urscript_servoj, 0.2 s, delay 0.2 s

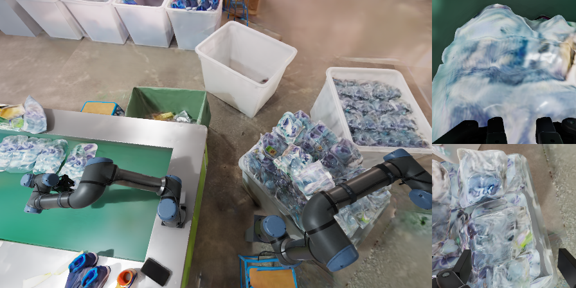R joints -148 -96 -69 -90 91 -4, 202 -873 490, 15 -21 -97, -82 -58 0, 88. L joints 7 -140 -61 -88 84 163, 78 1020 45, 14 -31 -94, -91 -41 0, 25. Camera -172 -1 1428, 47 7 -88, 14 -99 0
servoj([-2.5864, -1.6767, -1.2108, -1.5654, 1.5874, -0.0668]) # right
rq_move(0) # right
servoj([0.1143, -2.4518, -1.0655, -1.5314, 1.4654, 2.8407]) # left
rq_move(182) # left

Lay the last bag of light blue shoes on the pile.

servoj([0.1136, -2.4351, -1.0495, -1.5633, 1.4652, 2.8399]) # left
rq_move(254) # left
